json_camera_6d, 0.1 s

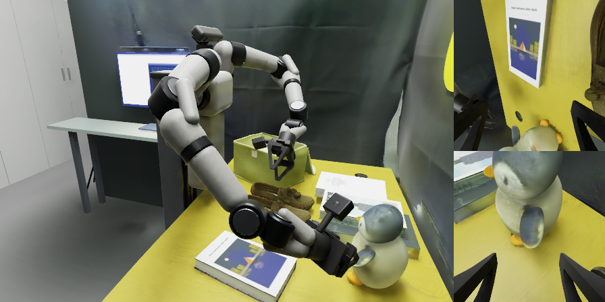R 250 216 617, 76 32 56, 48 30 -82, 59. L 153 65 891, -36 85 -37, 33 49 81, 80. Base. Camera 567, 0 -94 -34
{"right": {"position": [0.250, 0.216, 0.617], "rotation": [0.430, -0.900, -0.076, 0.480, 0.299, -0.825], "gripper": 0.059}, "left": {"position": [0.153, 0.065, 0.891], "rotation": [-0.870, -0.171, 0.463, 0.332, 0.491, 0.805], "gripper": 0.080}, "base": [0.000, 0.000, 0.000]}

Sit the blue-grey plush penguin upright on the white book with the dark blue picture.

{"right": {"position": [0.261, 0.227, 0.625], "rotation": [0.421, -0.902, -0.097, 0.468, 0.308, -0.828], "gripper": 0.060}, "left": {"position": [0.158, 0.054, 0.899], "rotation": [-0.871, -0.170, 0.460, 0.330, 0.490, 0.807], "gripper": 0.080}, "base": [0.000, 0.000, 0.002]}
